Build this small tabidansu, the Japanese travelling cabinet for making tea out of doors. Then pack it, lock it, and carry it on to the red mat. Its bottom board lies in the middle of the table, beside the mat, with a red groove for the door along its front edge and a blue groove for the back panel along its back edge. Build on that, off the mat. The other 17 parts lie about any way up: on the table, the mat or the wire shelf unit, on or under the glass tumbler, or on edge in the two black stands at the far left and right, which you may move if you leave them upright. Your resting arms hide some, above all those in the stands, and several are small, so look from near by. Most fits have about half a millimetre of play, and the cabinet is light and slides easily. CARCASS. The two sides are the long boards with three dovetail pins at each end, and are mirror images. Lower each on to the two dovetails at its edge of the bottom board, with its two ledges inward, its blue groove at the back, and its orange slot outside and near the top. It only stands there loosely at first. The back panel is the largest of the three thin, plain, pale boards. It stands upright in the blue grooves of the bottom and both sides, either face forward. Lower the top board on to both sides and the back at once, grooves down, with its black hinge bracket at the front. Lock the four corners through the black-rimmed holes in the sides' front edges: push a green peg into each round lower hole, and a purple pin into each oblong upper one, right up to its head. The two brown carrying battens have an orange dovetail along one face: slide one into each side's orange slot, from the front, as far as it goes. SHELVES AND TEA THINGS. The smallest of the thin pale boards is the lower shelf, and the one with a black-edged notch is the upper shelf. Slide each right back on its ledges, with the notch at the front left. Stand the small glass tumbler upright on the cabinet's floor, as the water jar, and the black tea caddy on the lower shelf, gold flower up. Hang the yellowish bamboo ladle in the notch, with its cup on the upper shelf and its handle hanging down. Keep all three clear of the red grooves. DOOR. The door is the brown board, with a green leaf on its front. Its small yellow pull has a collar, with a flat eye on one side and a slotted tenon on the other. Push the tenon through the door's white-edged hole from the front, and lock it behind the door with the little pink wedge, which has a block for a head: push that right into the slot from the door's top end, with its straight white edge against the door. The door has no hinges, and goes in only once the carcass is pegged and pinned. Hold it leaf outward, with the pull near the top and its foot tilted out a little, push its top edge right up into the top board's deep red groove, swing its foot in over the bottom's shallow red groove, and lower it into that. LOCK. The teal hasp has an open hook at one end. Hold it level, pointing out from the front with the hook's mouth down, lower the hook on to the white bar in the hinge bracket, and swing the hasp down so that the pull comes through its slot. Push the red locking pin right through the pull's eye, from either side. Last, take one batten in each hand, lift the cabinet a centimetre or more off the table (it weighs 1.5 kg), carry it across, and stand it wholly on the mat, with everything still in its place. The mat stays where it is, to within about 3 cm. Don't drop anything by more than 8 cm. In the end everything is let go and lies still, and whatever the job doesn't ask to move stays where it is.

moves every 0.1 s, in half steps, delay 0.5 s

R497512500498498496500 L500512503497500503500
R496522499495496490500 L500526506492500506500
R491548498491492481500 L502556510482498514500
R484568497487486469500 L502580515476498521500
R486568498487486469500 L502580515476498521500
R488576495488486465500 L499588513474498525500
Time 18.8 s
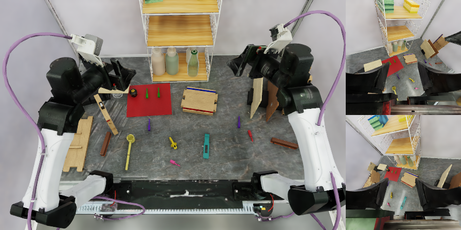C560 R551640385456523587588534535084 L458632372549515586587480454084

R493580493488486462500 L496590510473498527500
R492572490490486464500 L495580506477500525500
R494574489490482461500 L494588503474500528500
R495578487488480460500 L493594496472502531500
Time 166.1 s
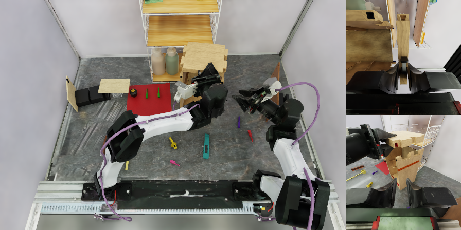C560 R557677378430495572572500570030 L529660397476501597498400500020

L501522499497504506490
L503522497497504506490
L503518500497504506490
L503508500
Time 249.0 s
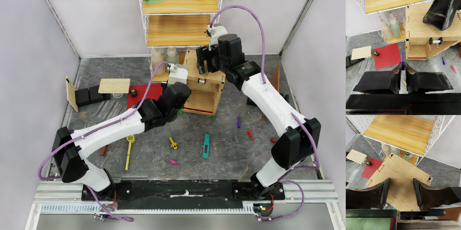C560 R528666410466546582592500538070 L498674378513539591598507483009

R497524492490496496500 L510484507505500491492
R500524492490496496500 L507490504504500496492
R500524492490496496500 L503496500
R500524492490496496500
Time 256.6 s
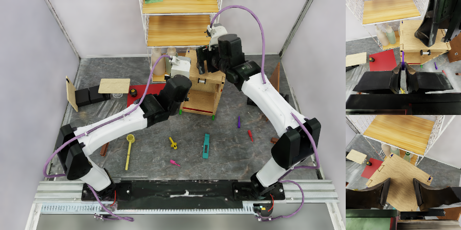C560 R528666410466546582592500538070 L504669383519533593598500480009

R500524492490496496500 L490506493
R500524492490496496500 L490506493
R497524492490496496500 L493506493
R500524492490496496500 L494504495
R500524492490496496500 L494502495
R500524492490496496500 L496502496
R497524492490496496500 L497502497
R497524492491496498500
R500524492491496498500
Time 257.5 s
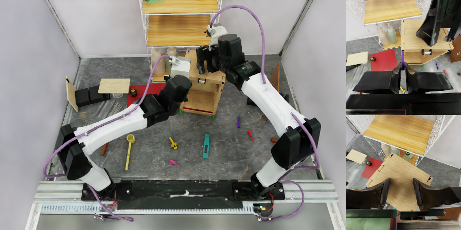C560 R528666410466546582592500538070 L503669383517533593598502481009

R500524492490496496500
R500524492490496496500
R497524492490496496500
R500524492490496496500
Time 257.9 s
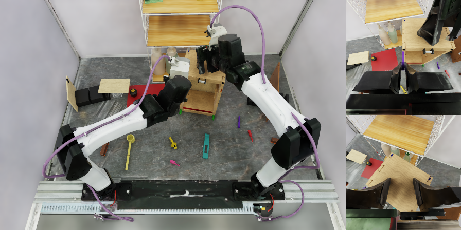C560 R528666410466546582592500538070 L502669383517534593598502482009

R500524492490496496500
R500524492490496496500
R497524492490496496500 L503498500
R497524492491496498500 L504498501500500497492
R498524493490496496500 L504498501
R500524492490496496500 L504498501
R500524492490496496500 L506498503
R500524492491496498500 L506498503500502497492
R500524492491496498500 L504498504
R497524492490496496500 L504498504
R497524492490496496500 L507498504
R497524492490496496500 L509498502
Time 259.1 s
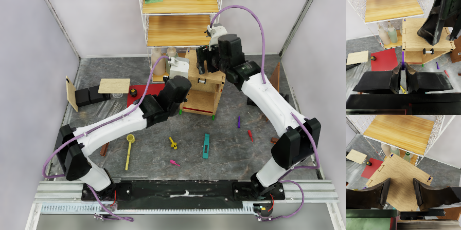C560 R528666410466546582592500538070 L502670383516534593598501482009

R500524492491496498500 L509498502
R500524492490496496500 L507498504
R500524492490496496500 L507498504
R497524492490496496500 L506498505
R498524493490496496500 L503498506
R500524492490496496500 L502500507
R500524492490496496500 L502500507
R498524493490496496500 L502500507
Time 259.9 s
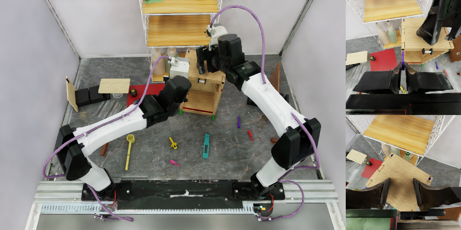C560 R528666410466546582592500538070 L503669383518534592598500481009

R497524492490496496500 L499498507
R500524492490496496500 L499498507
R500524492490496496500 L499498507
R500524492490496496500 L497500506
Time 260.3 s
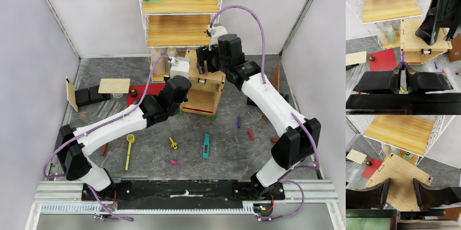C560 R528666410466546582592500538070 L503669383519534592598499480009

R497524492490496496500 L499502504
R498524493490496496500 L499502504
R500524492490496496500
R500524492490496496500
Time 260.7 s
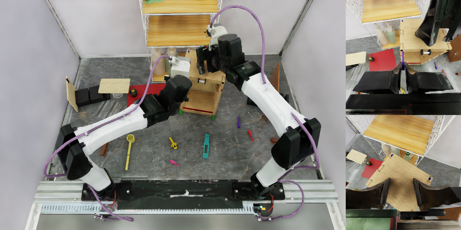C560 R528666410466546582592500538070 L504669383519533592598499481009

R497524492491496498500 L500500503
R497524492490496496500
R500524492491496495500
R500524492490496496500 L500500503
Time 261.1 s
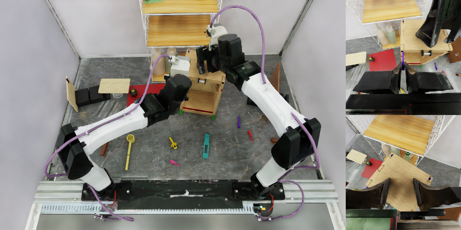C560 R528666410466546582592500538070 L504669384518534592598499481009

R500524492490496496500
R500524492491496498500 L502500504
R498524493490496496500 L502500504
R497524492490496496500 L502500504
R497524492490496496500 L502500504
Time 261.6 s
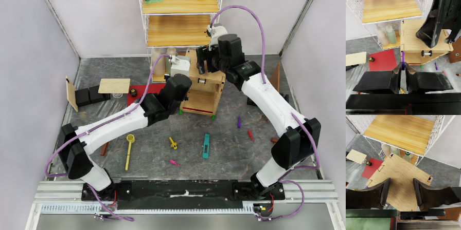C560 R528666410466546582592500538070 L504669384518534592598499481009

R500524492490496496500 L502500504
R500524492490496496500 L502500504
R500524492491496495500 L502500504
R497524492491496495500
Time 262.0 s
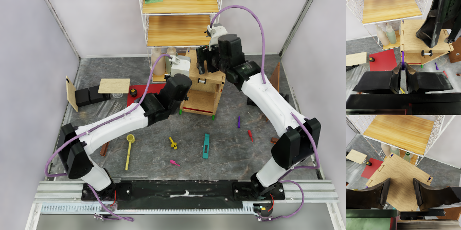C560 R528666410466546582593500538070 L504669385518534592598500481009

R497524492491496495500
R500524492491496495500
R498524490491496495500
R498524490491496495500
R497524492491496495500
R498524490491496495500
R498524490491494495500
R497524492491494495500
R497526492491494495500 L498500496
R497524492491496495500 L498502490
R498524490491496495500 L495500485
R498524490491496495500 L492500476
R497524492491494495500 L492500476
R497524492491494495500 L490500472
R497524492491494495500 L489500468
R497524492491496495500 L487500472
R498524490491496495500 L488500478
R498524493491496495500 L487500485
R498524493491496495500 L491500486
R498524493491496495500 L492500485
R498524493491496495500 L492500485
R498526493491494495500 L492500485
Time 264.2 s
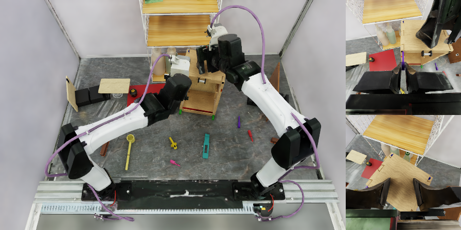C560 R528666410466546582593500538070 L504669385518533592598499481009

R498524493491496495500 L492500485
R497524492491496495500 L492500485
R498524493491496495500 L492500485
R498524493491496495500 L491500486
R498524493493496496500 L492498488
R498524493493496496500 L494498492
R498524493493496496500 L496502496
R498524493490496496500 L496506496
R498524493491496495500 L497506497
R498524493493496496500 L497506497
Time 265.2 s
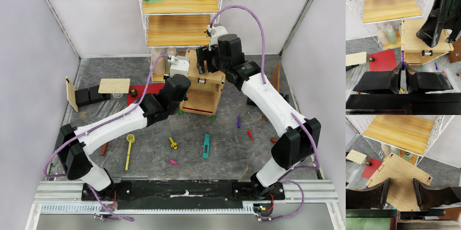C560 R528666410466546582593500538070 L503669384518533593598499481009

R498524493493496496500 L497506497
R498524493493496496500 L500504497
R498524493490496496500
R498524493490496496500
R498524493491496495500
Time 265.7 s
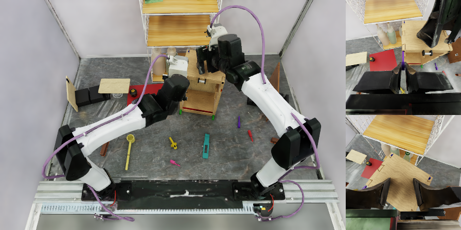C560 R528666410466546582593500538070 L502669384518533593598499481009

R498524493493496496500
R498524493491496498500
R498524493490496496500 L500500494
R498524493491496495500 L499500489
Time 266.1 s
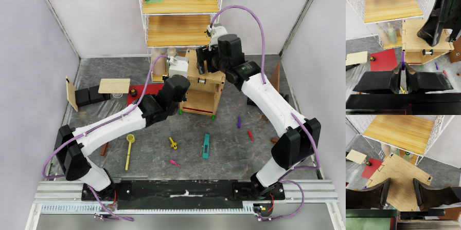C560 R528666410466546582593500538070 L502669383518534593598500481009

R498524493493496496500 L501500482
R498524493491496498500 L498500479
R498524493490496496500 L496498483
R498524493490496496500 L496498496
R498524493493496496500 L496498504
R498524493493496496500 L496500510
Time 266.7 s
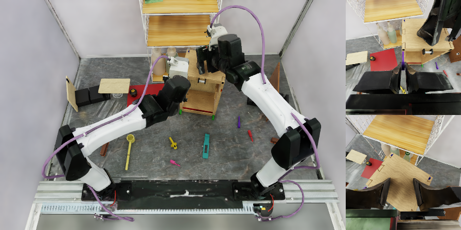C560 R528666410466546582593500538070 L503670382518534592598500481009

R498524493491496498500 L498500514
R498524493490496496500 L499500513
R498524493491496495500 L502500510
R498524493491496495500 L502500510
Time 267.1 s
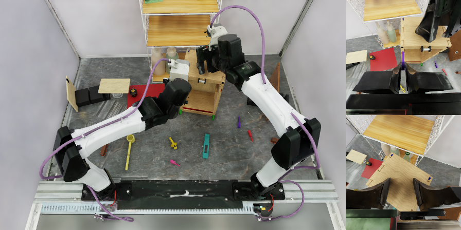C560 R528666410466546582593500538070 L503669380518534592598500481009

R498524493491496498500 L502500510
R498524493491496498500 L502500510
R498524493490496496500 L502500510
R498524493490496496500 L505498507
R498524493490496496500 L507496504
R498524493493496496500 L507492501
R498524493493496496500 L506490500
R498524493490496496500 L504492501
R498524493490496496500 L503494500
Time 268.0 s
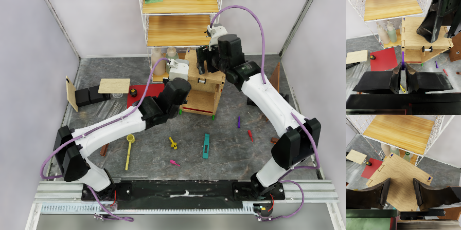C560 R528666410466546582593500538070 L502670381517534592598500482009

R498524493490496496500 L501496501
R498524493491496498500
R498524493493496496500
R498524493490496496500
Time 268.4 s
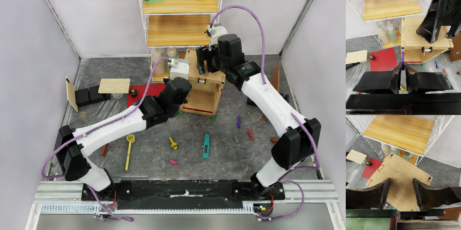C560 R528666410466546582593500538070 L503670382518534592598500481009

R498524493490496496500
R498524493493496496500 L497498497
R498524493491496495500 L495498493
R498524493490496496500 L492498490501498501492
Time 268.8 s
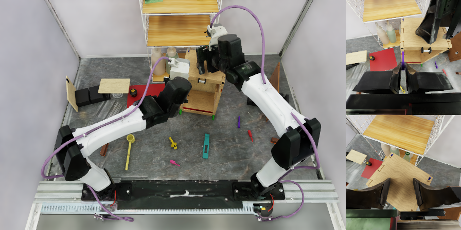C560 R528666410466546582593500538070 L503669382518534592598500481009

R498524493490496496500 L492496488
R498524493491496498500 L493496493
R498524493491496498500 L491496498
R498524493491496495500 L492496503
R498524493491496495500 L494496503
R498524493491496498500 L494496503
R498524493490496496500 L494496503
R498524493491496495500 L494498503
R498524493490496496500 L496498502
R498524493491496498500 L496498502
R498524493491496498500
R498524493490496496500
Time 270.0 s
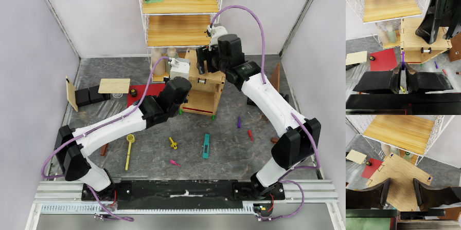C560 R528666410466546582593500538070 L503669382518533593598500481009

R498524493490496496500
R498524493491496498500
R498524493491496498500
R498524493491496495500
R497524492490496496500
R497524492491496498500
R498524493490496496500
R498524493491496495500
R498524493491496495500
R498524493490496496500
R498524493491496498500 L500500500
R498524493490496496500 L501500501
R498524493490496496500 L501500501
R498524493490496496500 L502500504
R498524493493496496500 L502500504
R498524493493496496500 L502500504
R498524493490496496500 L504502504
R498524493490496496500 L504504504
R498524493490496496500 L504504504
R498524493493496496500 L504506504
R498524493491496495500 L506508503
R498524493490496496500 L506508503
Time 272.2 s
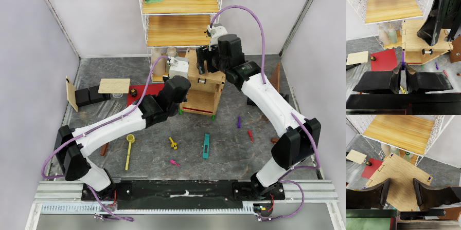C560 R528666410466546582593500538070 L502668383517533593598500482009

R498524493491496498500 L506510503
R498524493491496498500 L506510503
R498524493490496496500 L506508503
R498524493490496496500 L503504503
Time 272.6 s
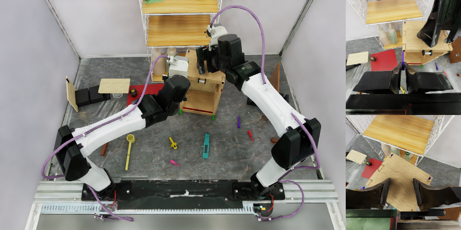C560 R528666410466546582593500538070 L502668383517532593598500482009

R498524493493496496500 L504500501
R498524493490496496500 L504500501
R498524493490496496500 L504500501
R498524493490496496500 L504502501
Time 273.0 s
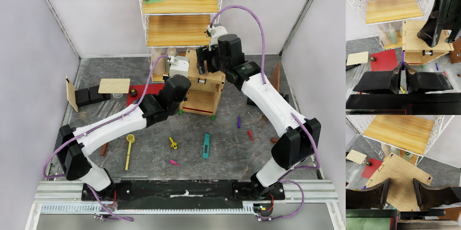C560 R528666410466546582593500538070 L502669384517533593598501482009

R498524493491496498500 L503502503
R498524493493496496500
R498524493490496496500 L500500503
R498524493490496496500
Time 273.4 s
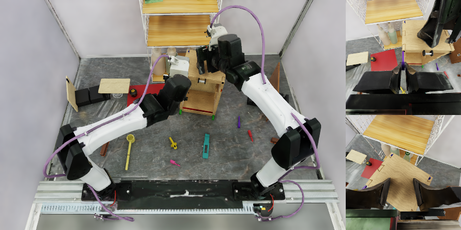C560 R528666410466546582593500538070 L503669384517533593598500482009

R498524493490496496500 L500498503
R498524493490496496500 L500498503
R498524493491496498500 L500500503
R498524493493496496500
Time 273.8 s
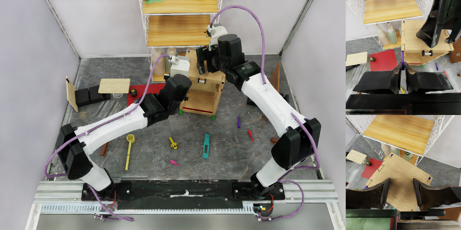C560 R528666410466546582593500538070 L503669384518533593598500481009

R498524493490496496500 L500502503
R498524493490496496500 L499502504
R498524493490496496500 L500502506
R498524493490496496500 L500502506
R498524493493496496500 L500502506
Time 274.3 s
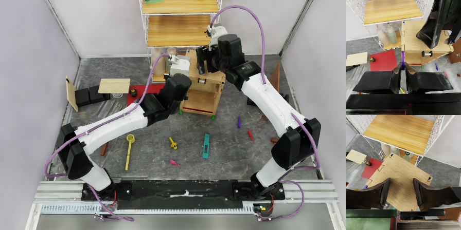C560 R528666410466546582593500538070 L503669385518533593598501481009

R498524493490496496500 L500502506
R498524493490496496500 L500502506
R498524493490496496500 L502502507
R498524493491496495500 L500502506
R497524492491494495500 L500502506
R497524492491494495500 L502502504
R497524492491494495500 L502502504
R497526492491494495500 L500502503
R497526492491494495500
R497524492491494495500
R497524492491494495500
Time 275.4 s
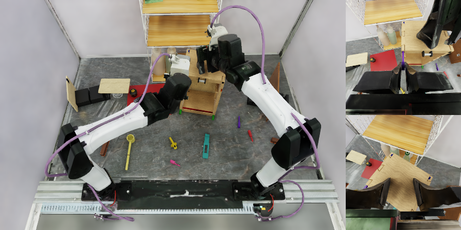C560 R528666410467546583593501537070 L503669385518533593598500481009

R497526492491494495500
R497526492491494495500
R497526492491494495500
R497526492491494495500
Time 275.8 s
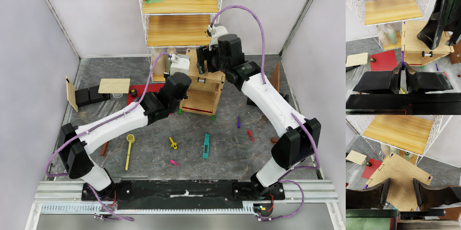C560 R528666410467546583593501537070 L503669386517533593598500482009

R497524492491494495500
R497526492491494495500 L500502494
R497526492491494495500 L499502489
R497524492491494495500 L496504483499502499492
R497524492491494495500 L495506476
R497524492491494495500 L493508475
R497524492491494495500 L491508471497504497492
R497524492491494495500 L490504467497506497492
R497524494493494496500 L490496472
R497524494493494496500 L492496479
R497524494493494496500 L494494486
R497524494493494496500 L494492492
R497524494493494496500 L491492492
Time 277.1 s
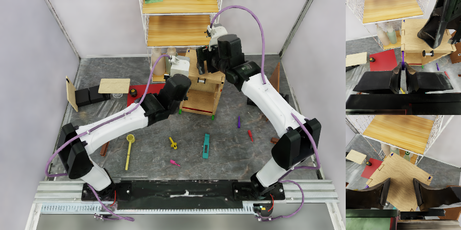C560 R528666409467546582593500537070 L503670385518533593598500481009

R497524494491494498500 L491494489
R495524493491494498500 L492492488
R495524493491494498500 L492494488
R493524493493494496500 L492494488
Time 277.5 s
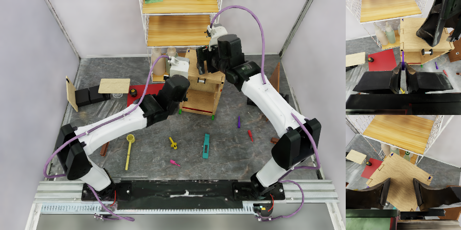C560 R528666409467546582593500537070 L503671385520534592598499479009

R495524493493494496500 L492492488
R495524493493494496500 L492494488
R497524494493494496500 L492494488
R497524494493494496500 L494494489
R497524494493494496500 L494498489
R497524494491494498500 L497504492
R495524493491494498500 L498508496
R495524493493494496500 L499510499
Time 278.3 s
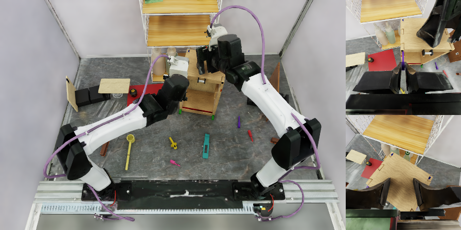C560 R528666409467546582593500537070 L503670385520533592598498479009

R493524493493494496500 L499508499
R495524493493494496500 L500506500
R497524494493494496500
R497524494493494496500
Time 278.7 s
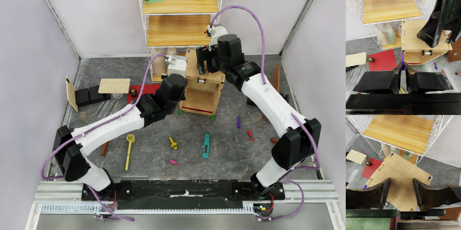C560 R528666409467546582593500537070 L502669384520533592598498479009

R497524494493494496500
R495524493491494498500 L500500494
R497524494491494498500 L501498487500498503492
R495524493493494496500 L501498482
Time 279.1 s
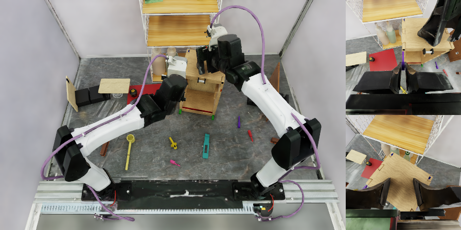C560 R528666409467546582593500537070 L502670384520534592598499479009

R495524493493494496500 L500496479
R493524493493494496500 L496492486503498503492
R497524494493494496500 L496490496
R497524494493494496500 L493490505
R497524494493494496500 L495492509
R495524493493494496500 L498492511
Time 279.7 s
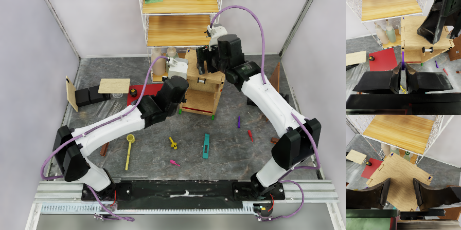C560 R528666409467546582593500537070 L503671382520535591598500479009

R495524493491494498500 L498492511
R497524494491494498500 L500492508
R497524494493494496500 L500492508
R495524493493494496500 L500492508
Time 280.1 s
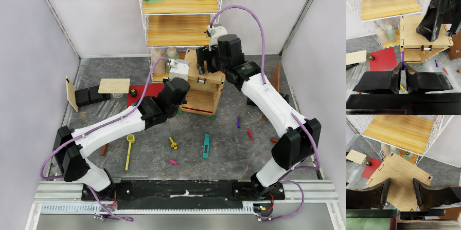C560 R528666409467546582593500537070 L502671381520535592598500479009

R493524493493494496500 L500492508
R495524493493494496500 L500492508
R497524494493494496500 L500492508
R497524494493494496500 L502492507
R497524494493494496500 L502492507
R495524493493494496500 L502492507
R497524494491494498500 L502492507
R497524494491494498500 L503492506
R497524494493494496500 L503494503
R493524493493494496500
R493524493493494496500
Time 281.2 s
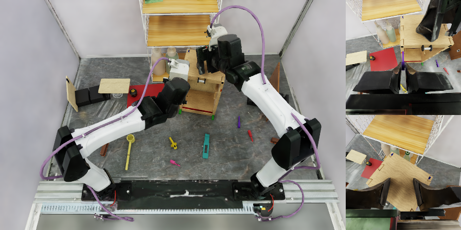C560 R528666409467546582593500537070 L502671381520535592598501479009

R495524493493494496500
R497524494493494496500
R498524496493494496500 L497502497
R497524494493494496500 L495502493
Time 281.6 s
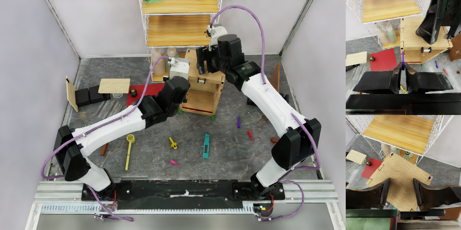C560 R528666409467546582593500537070 L503669382520534592598500479009

R497524494491494498500 L492502490
R495524493491494498500 L491502486500498500492
R495524493491494498500 L492502490
R493524493493494496500 L494502495
R495524493493494496500 L494504500
R495524493493494496500 L499504501
R497524494493494496500
R497524494493494496500
R497524494493494496500
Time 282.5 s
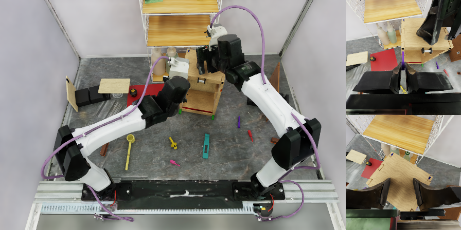C560 R528666409467546582593500537070 L502669383518533592598501480009

R497524494493494496500
R495524493491494498500
R495524493491494498500
R495524493491494498500 L501504499
R495524493493494496500 L501504499
R494524495493494496500 L501504499
R495524493493494496500 L501504499
R497524494493494496500 L501504499
R497524494493494496500 L501504499
R497524494493494496500 L500504497
R495524493491494498500
R495524493491494498500
R495524493493494496500
R495524493493494496500
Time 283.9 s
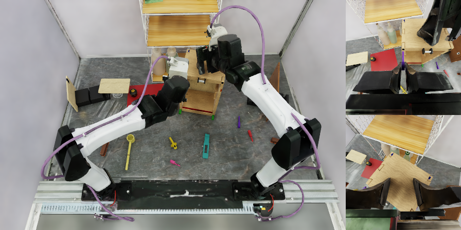C560 R528666409467546582593500537070 L502669383518533593598500480009

R495524493493494496500
R497524494493494496500
R497524494493494496500
R497524494493494496500
R495524493491494498500 L500498500
R495524493491494498500
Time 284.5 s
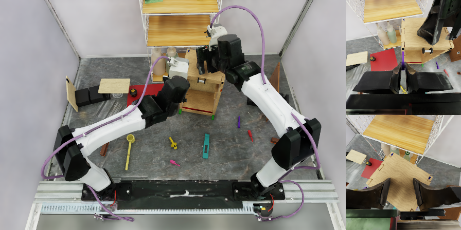C560 R528666409467546582593500537070 L502670383519534592598501480009

R495524493493494496500 L500498503
R495524493493494496500
R495524493493494496500
R497524494493494496500
R497524494493494496500 L502498504
R497524494493494496500 L502498504
R495524493491494498500 L502498504
R495524493491494498500 L502498504
R495524493493494496500 L503498506
R494524495493494496500 L503498506
R495524493493494496500 L504498504
R497524494493494496500 L504498504
R497524494493494496500 L506498505
R497524494493494496500 L506498505
R495524493491494498500 L503496506
R495524493491494498500 L502492504
R495524493493494496500 L502492504
R495524493493494496500 L500494503
R495524493493494496500 L500500503
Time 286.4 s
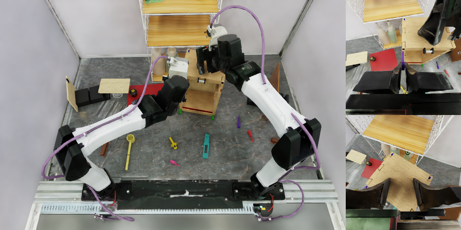C560 R528666409467546582593500537070 L502671384518534592598501480009

R497524494493494496500
R497524494493494496500 L500502503
R497524494493494496500
R495524493491494498500 L501502501
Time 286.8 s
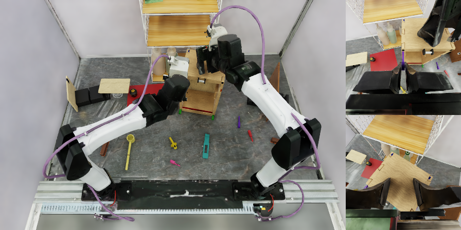C560 R528666409467546582593500537070 L502670384519533592598500480009

R495524493491494498500 L500502503
R495524493493494496500
R495524493493494496500 L500500503
R495524493493494496500 L500500503
R497524494493494496500 L503500503
R497524494493494496500
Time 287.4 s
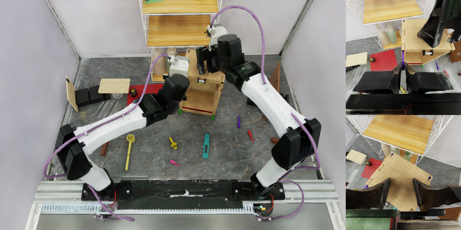C560 R528666409467546582593500537070 L502670385519534592598501480009

R497524494493494496500
R495524493491494498500 L500500503
R495524493491494498500
R495524493493494496500
R494524495493494496500 L500500503
R495524493493494496500
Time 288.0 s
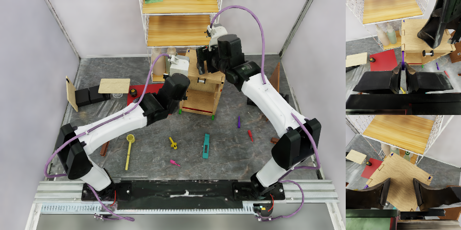C560 R528666409467546582593500537070 L503670385519534592598501480009

R497524494493494496500
R497524494493494496500
R497524494493494496500
R495524493491494498500
R495524493491494498500
R495524493493494496500
R495524493493494496500
R495524493493494496500
R497524494493494496500
R497524494493494496500
R497524494493494496500
R495524493491494498500
R495524493491494498500 L502500507
R495524493493494496500 L503500511
R494524495493494496500 L505500518
R495524493493494496500 L505500521
R497524494493494496500 L504498522
R497524494493494496500 L504498522
R497524494493494496500 L504498514
